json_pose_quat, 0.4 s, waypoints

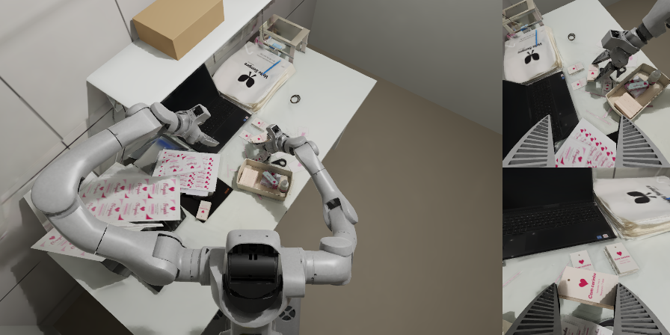R 691 -40 84, 55 45 -71, 63 -77 0, 85. L 529 177 381, 43 -33 -84, -81 -55 -20, 97. Camera -138 2 1374, 46 1 -89, 2 -100 0
{"right": {"position": [0.691, -0.040, 0.084], "rotation": [0.128, -0.869, -0.312, -0.362], "gripper": 0.085}, "left": {"position": [0.529, 0.177, 0.381], "rotation": [0.040, 0.835, -0.472, 0.279], "gripper": 0.097}}

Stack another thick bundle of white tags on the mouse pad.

{"right": {"position": [0.694, -0.040, 0.088], "rotation": [0.129, -0.868, -0.311, -0.367], "gripper": 0.064}, "left": {"position": [0.530, 0.177, 0.382], "gripper": 0.098}}
